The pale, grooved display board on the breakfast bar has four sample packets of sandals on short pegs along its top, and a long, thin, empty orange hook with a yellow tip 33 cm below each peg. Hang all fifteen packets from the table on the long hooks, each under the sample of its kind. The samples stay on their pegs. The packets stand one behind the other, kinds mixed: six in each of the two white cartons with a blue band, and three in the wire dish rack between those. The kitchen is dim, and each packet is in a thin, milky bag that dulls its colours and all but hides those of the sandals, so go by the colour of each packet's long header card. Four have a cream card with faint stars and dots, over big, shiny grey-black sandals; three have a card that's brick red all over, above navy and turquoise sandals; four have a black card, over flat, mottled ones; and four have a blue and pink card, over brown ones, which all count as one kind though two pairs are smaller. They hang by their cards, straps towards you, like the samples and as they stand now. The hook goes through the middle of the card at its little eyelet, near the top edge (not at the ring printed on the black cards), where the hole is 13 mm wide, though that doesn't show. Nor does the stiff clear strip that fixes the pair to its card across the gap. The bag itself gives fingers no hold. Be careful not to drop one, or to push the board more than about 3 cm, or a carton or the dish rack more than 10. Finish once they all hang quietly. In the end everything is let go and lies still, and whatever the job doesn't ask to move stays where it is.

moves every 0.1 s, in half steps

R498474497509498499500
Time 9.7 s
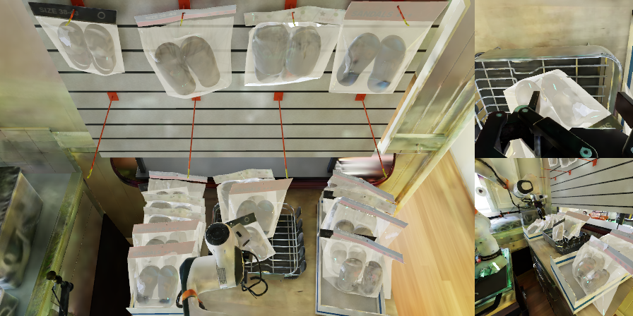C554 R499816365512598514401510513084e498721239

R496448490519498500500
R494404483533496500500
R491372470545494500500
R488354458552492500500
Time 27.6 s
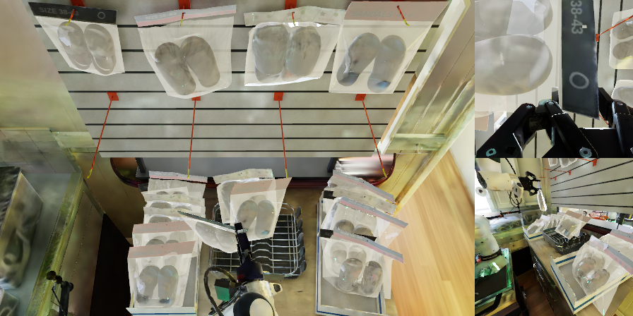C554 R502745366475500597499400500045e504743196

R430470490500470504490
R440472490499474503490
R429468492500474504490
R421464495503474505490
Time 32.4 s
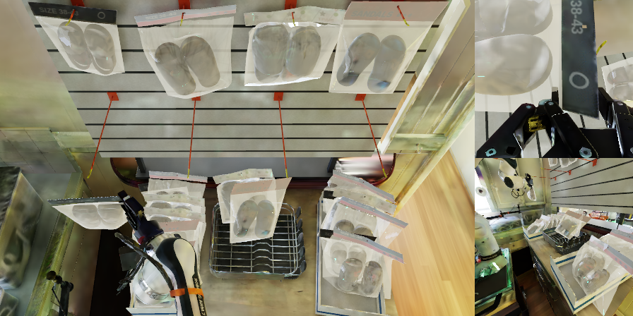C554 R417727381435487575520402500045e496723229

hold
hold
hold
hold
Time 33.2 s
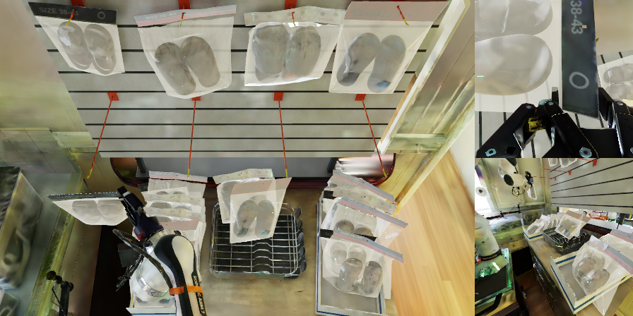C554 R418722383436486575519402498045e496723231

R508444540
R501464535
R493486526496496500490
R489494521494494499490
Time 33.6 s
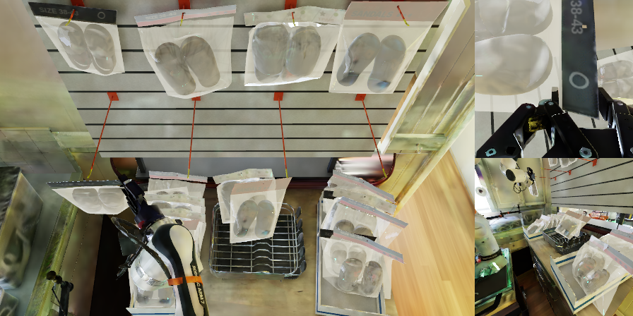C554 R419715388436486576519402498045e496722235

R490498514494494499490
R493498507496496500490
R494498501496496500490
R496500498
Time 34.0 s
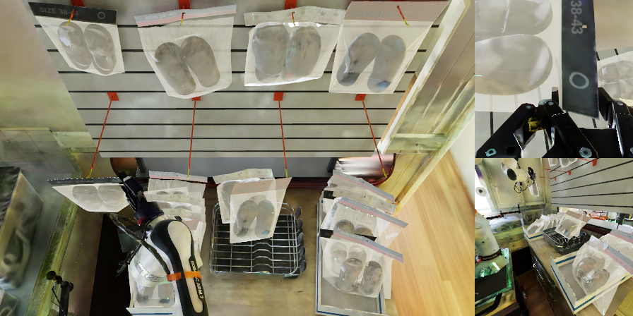C554 R419715390436487576518402498045e496721238

R495500496
R495502496
R498502497
hold
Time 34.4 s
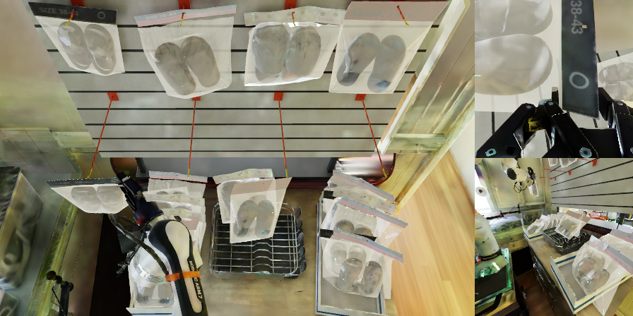C554 R418715390435488575518402500045e496721238

hold
R498500504
R495500508
R492498514
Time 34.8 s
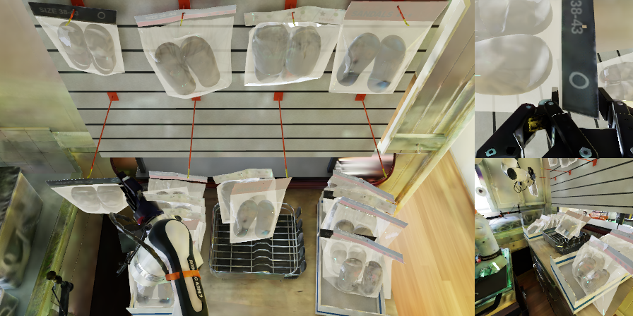C554 R418715390435488575519402500045e496721238

R490496518
R491496515
R492498517
R492500517
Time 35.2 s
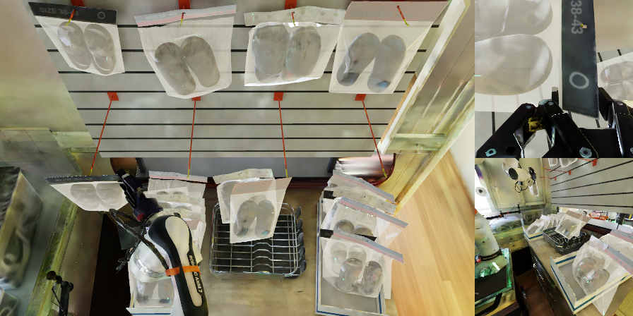C554 R417715392434488574519402501045e496721241

R492500514
R495502515
R498504515
R500506514
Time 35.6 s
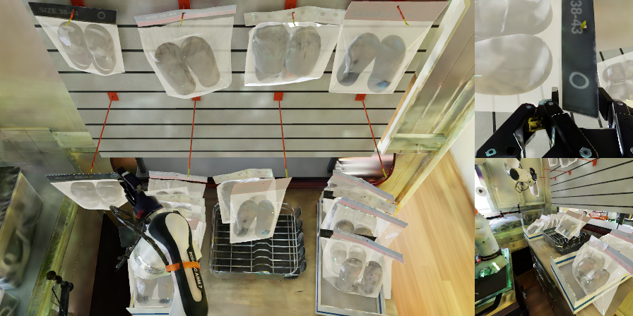C554 R417716394434488574520402502045e496721243

R500504512
R503500508
R501496506
R502496503
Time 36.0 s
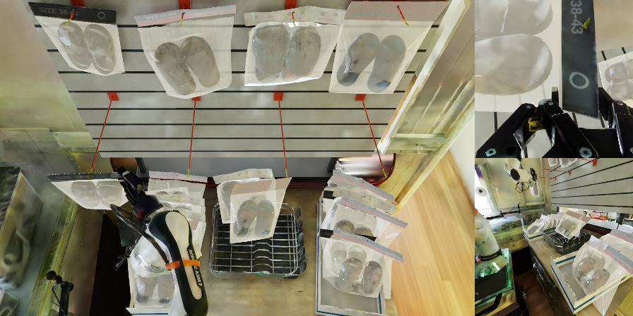C554 R417716395434489574520402502045e496720244

R502496503
R502496503
R502496503
hold
hold
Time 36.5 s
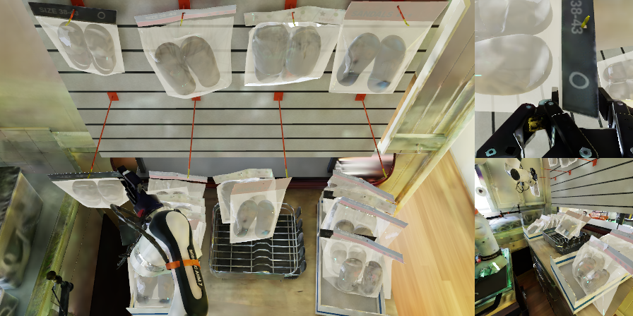C554 R417716395435488575518402501045e496720244

hold
hold
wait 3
R500500514
R500500531
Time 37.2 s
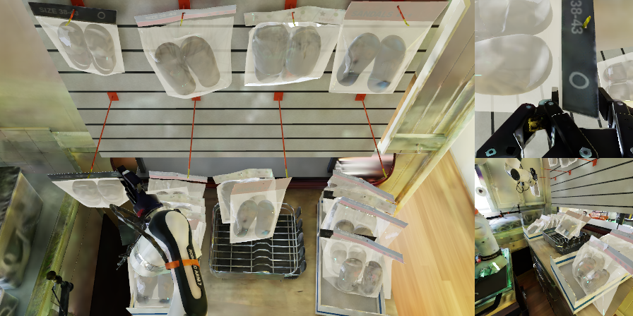C554 R417716396435488575518402500045e495720245

R501500558499504503490
R501502582499508503490
R498502577497508502490
R498504584497510502490
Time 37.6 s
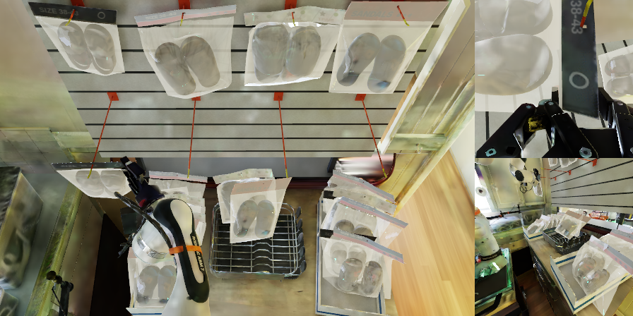C554 R418716405437487576519402499045e494720253

R498502591496514500490
R499500588496514500490
R498500595494514499490
R497502601494514499490
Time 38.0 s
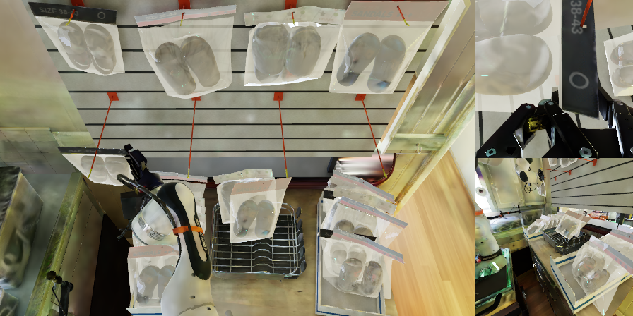C554 R418716417441487580519402499045e493721265

R497502596494514499490
R495504590494512499490
R495504579494510499490
R493502564494508499490
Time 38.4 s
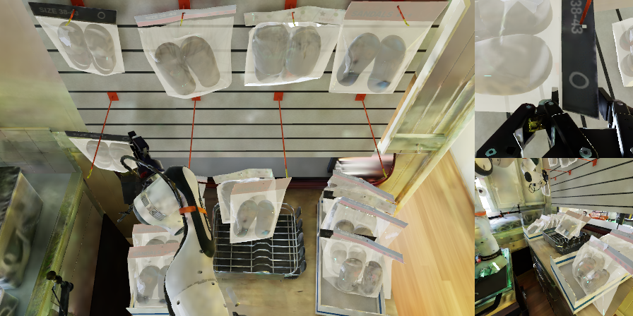C554 R419716430446488583520402498045e493724278

R491504550494508499490
R491504539494506499490
R490504530494504499490
R492506524
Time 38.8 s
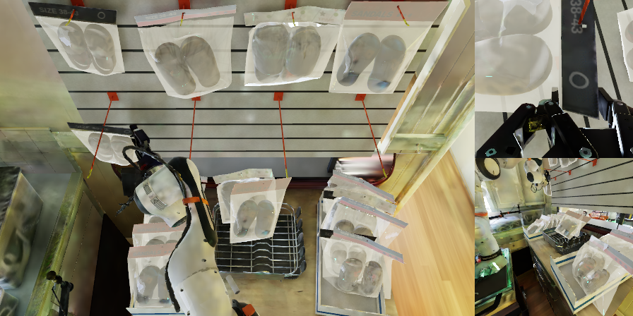C554 R419716436448488585521402499045e493727285

R489506521
R490508518
R490508518
R489508516497500495490
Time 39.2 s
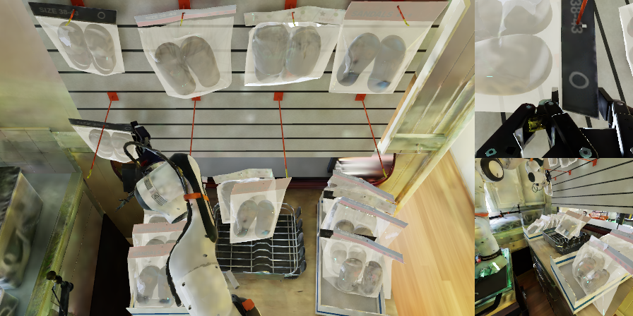C554 R419715439449488585522402499045e492729288

R490508511497500495490
R490508506497500495490
R489508502497500495490
R489508497497500495490
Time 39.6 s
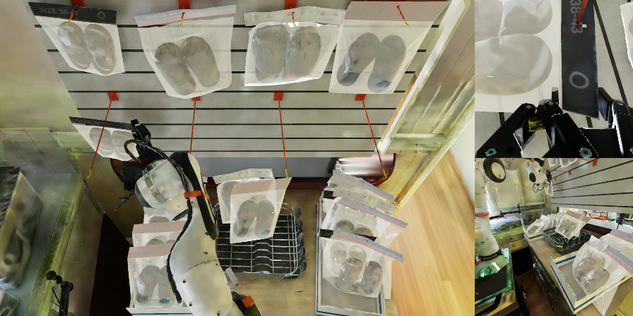C554 R419715441449488585522402499045e492729290

R491508496497500495490
R490508495496500493490
R491508496
R491504496
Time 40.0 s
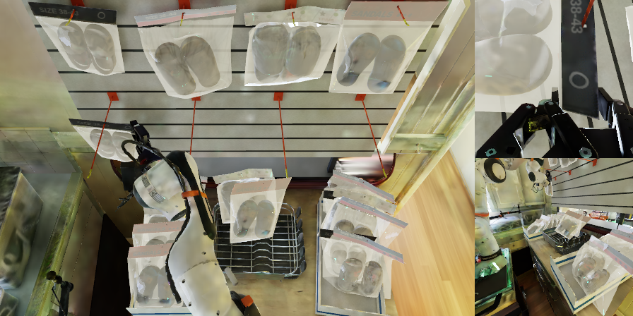C554 R419716440449490585518402500045e491730290

R494502499
hold
hold
R503500501499500503524
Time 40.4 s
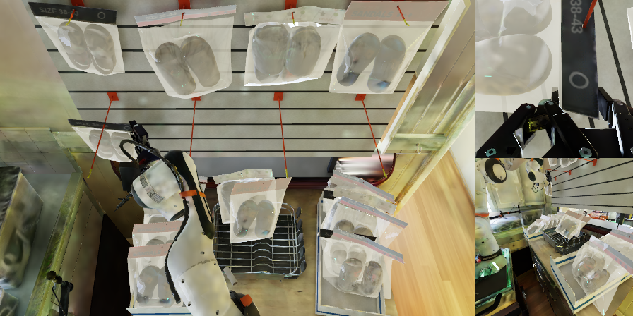C554 R418716440448491585519402501045e491730291

R502500499501500502524
R500500500501500502524
R499502498500500500517
R499504498500500500508
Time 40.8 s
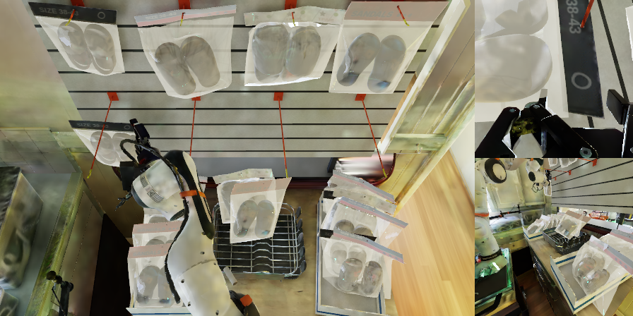C554 R418716440448490585519402500069e491730291

R499504498
hold
hold
hold
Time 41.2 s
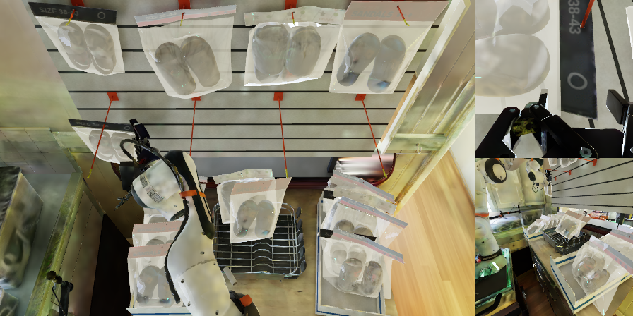C554 R418716440449490585519402501068e491730291

hold
hold
hold
R508504483
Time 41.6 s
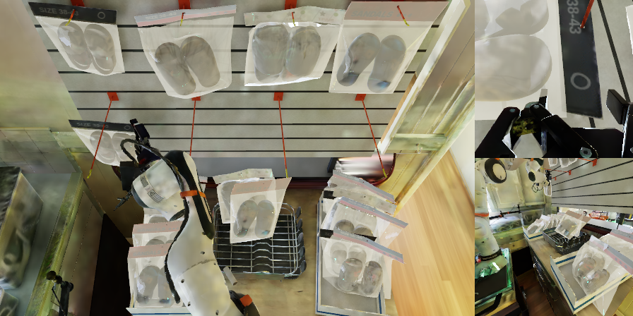C554 R418716440449491585520402501068e491730290

R518504468
R524510440502498499500
R527514415503496498500
R525514416
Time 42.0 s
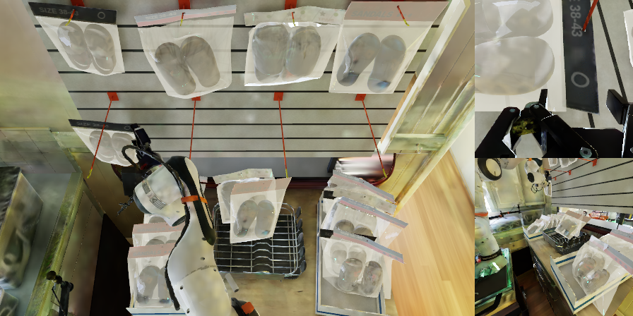C554 R419718435448490585519402500068e492727284

R516524405500494500500
R506532400501490502500
R499540392501488502500
R503534414499490503500
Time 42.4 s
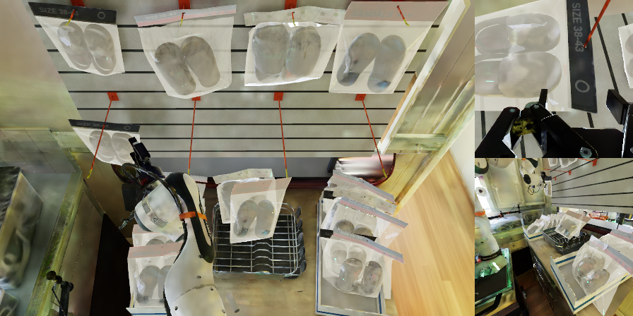C554 R419722424444489582518402499068e493722272

R510534411500488500500
R515536408500486500500
R517536409502486499500
R533540413502482496500
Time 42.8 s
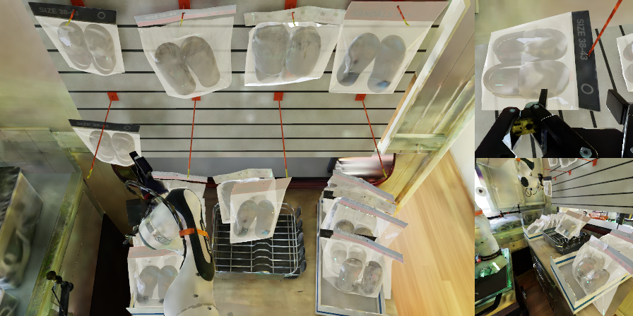C554 R420726414440488579519402499068e494721260

R550542417503480493500
R551538430500482493500
R560538441499482491500
R564538448498480489500
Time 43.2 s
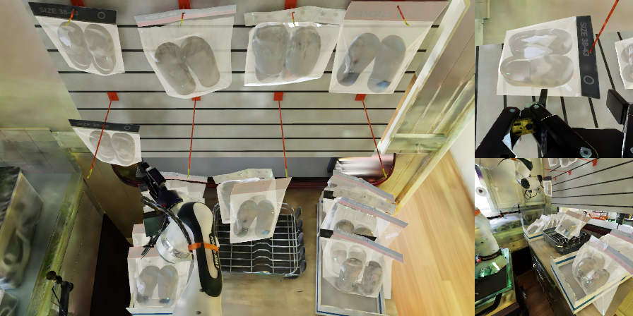C554 R430731408434488574515401498068e496720251

R571538455498478489500
R553530464497482492500
R553532467495482492500
R555536471491482489500
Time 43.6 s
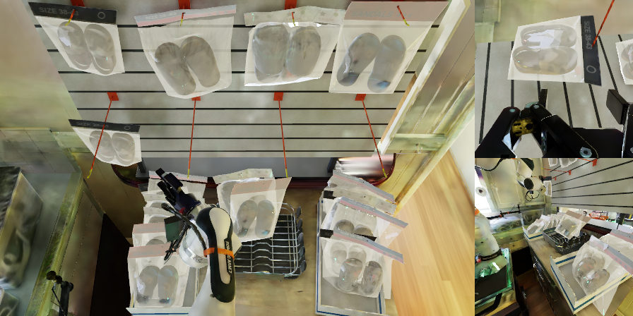C554 R441736405428491569512401498068e498720247

R567540472490480487500
R553530476491484489500
R556534477487484491500
R556538477484484489500
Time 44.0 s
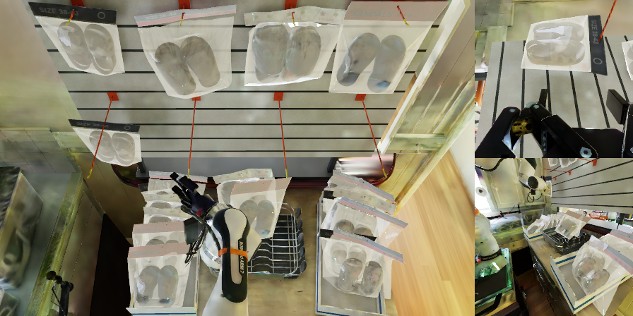C554 R451740404424496564507400502068e500720246

R566544478483482487500
R552534482484486489500
R556536488484488489500
R557540493480490487500
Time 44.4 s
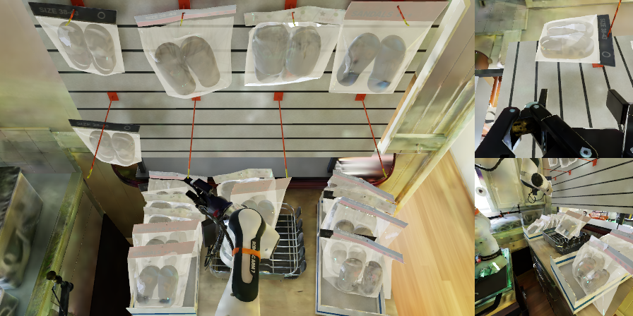C554 R462745402420503560503400508068e501720247

R567546498479490485500
R552536500481492488500
R557536509481494488500
R562536516479494485500
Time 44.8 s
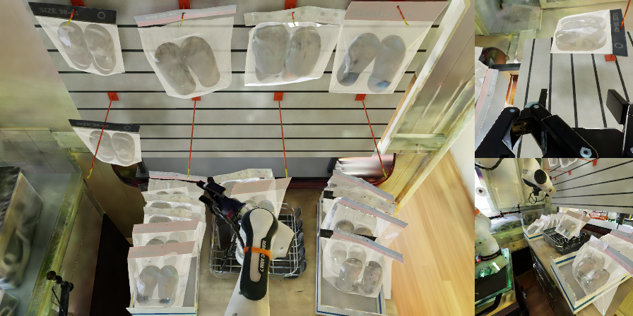C554 R472750401419511558497401515068e502720248

R572538521477494482500
R558528521482496486500
R560530524482498486500
R565534525480498484500
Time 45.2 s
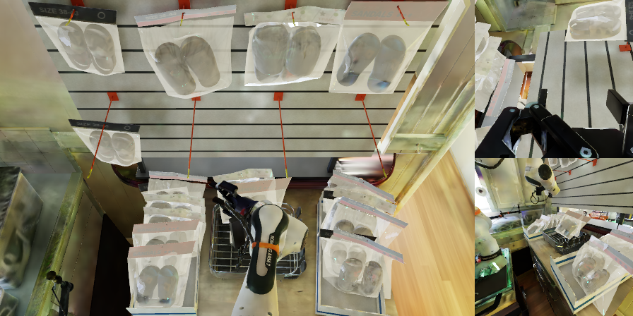C554 R482755403420520557491403521068e503720252

R575538526477498482500
R561528523480498484500
R565526525480500484500
R570528525479500482500
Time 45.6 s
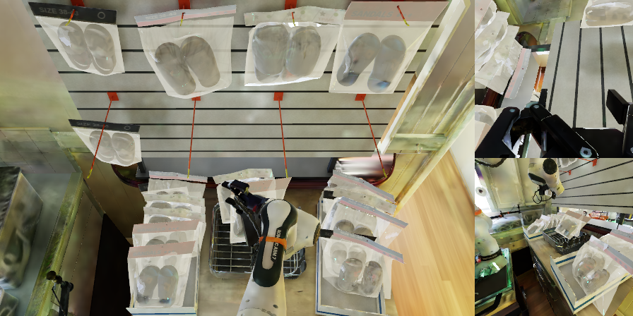C554 R493759405422529556485405528068e505720256

R581532527477502482500
R564524524480502484500
R569524523480502484500
R574526524478504480500
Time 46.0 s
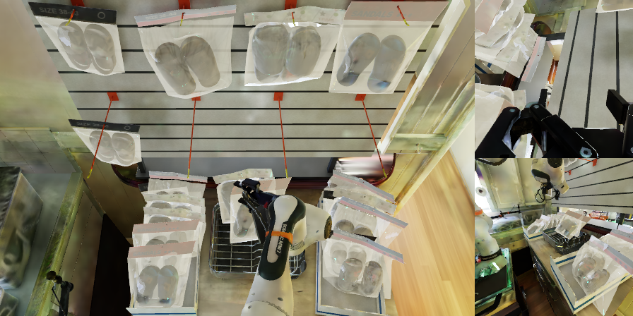C554 R503763407426538556479408534068e507720260

R587528526477506479500
R569520523482504483500
R571520524481504481500
R578522522480506479500
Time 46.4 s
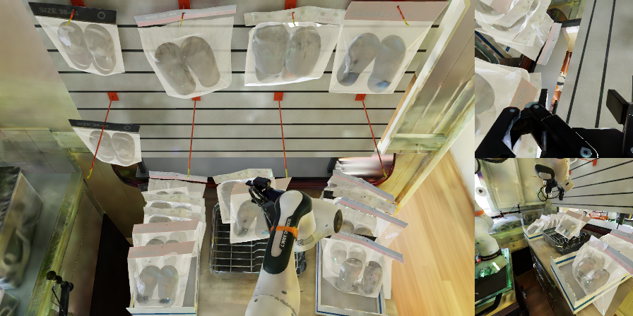C554 R514766409432547555472413540068e508721264

R589524525478508476500
R572516521481508481500
R576516523483508480500
R581518525482510478500
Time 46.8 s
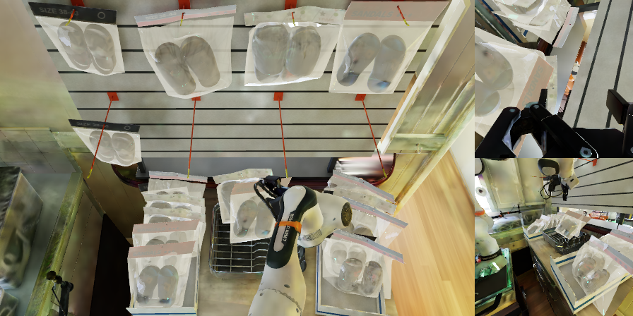C554 R525768411439557555466418547068e510722268

R594520526481512477500
R575516526483510480500
R579516528483510480500
R585518530483512477500
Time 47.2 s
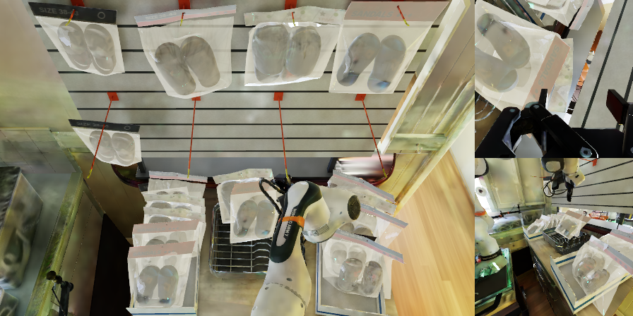C554 R536771413446565554461425553068e513723272

R593520529482512476500
R581516527485512479500
R574514527486512481500
R565512525487510482500
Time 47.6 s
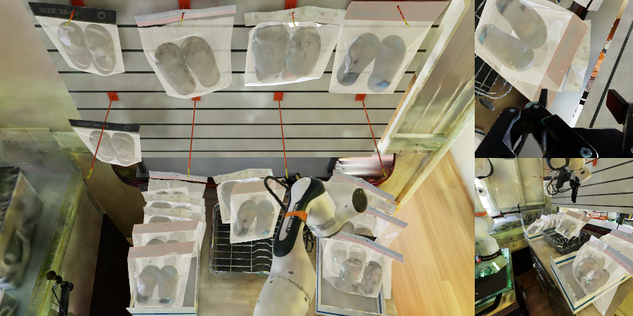C554 R547773414454572552457431559068e515724277

R560510524488510484500
R554508523489510486500
R549506521490508487500
R542504518491508489500
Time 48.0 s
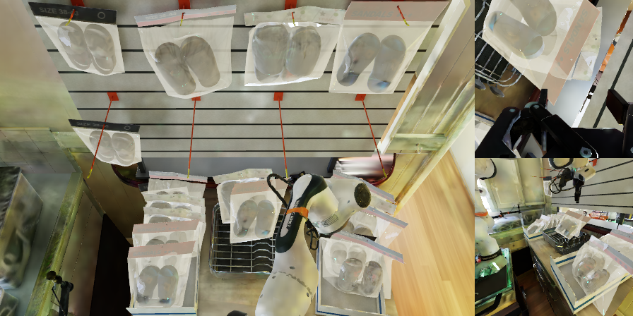C554 R553774416459576551456435562068e516725280

R538504516491508489500
R535504514491506489500
R533504515491506489500
R533504515492506491500
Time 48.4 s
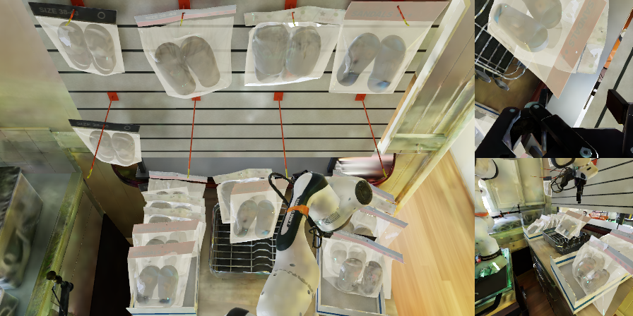C554 R556775417462578550455437563068e517726281

R529504513493506493500
R522502510493506493500
R517500508494504494500
R514500508494504494500
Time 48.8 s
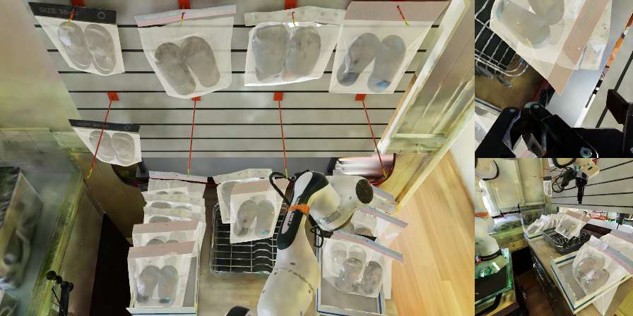C554 R558775417463579550455438564068e517727282

R514500508494504494500
R514500508494504494500
R510500508495504496500
R504500507
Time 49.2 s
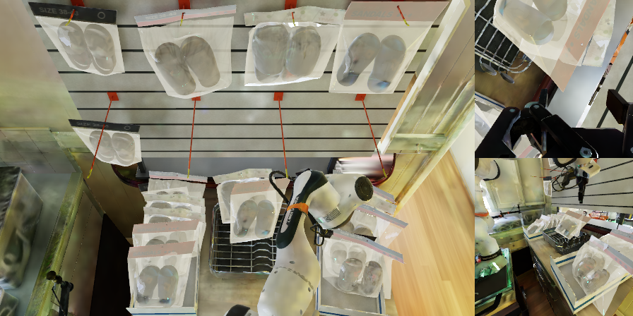C554 R559775418466580549454440566068e518727283

R500500504
hold
hold
hold
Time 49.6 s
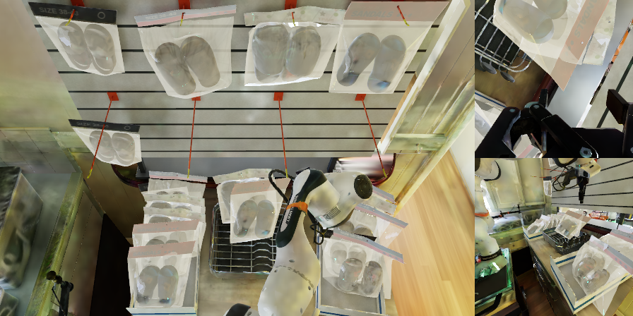C554 R560775419466581549454441567068e518728284

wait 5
R496518505503504508500
R495536510504510514500
R492564521508518524500
R491584531511524529500
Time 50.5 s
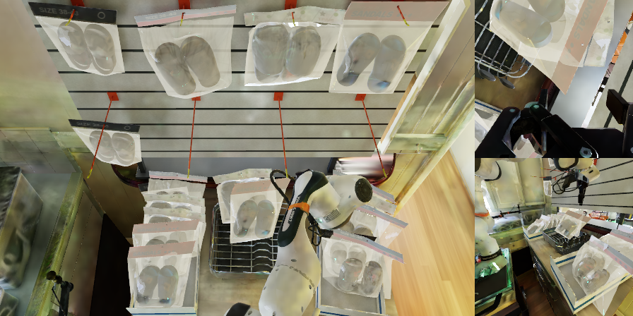C554 R559780420463578550461438568068e519728285

R494574528510522524500
R495574527510522524500
R494564525512522523500
R496560524513522520500
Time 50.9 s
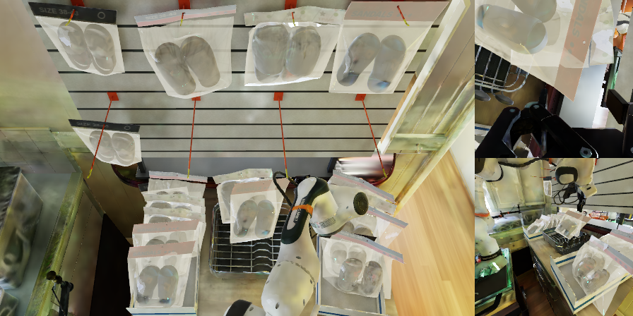C554 R557791424458572556477432570068e519729287

R501544516511516514500
R501538513511512510500
R503532512511512510500
R503532512510512508500
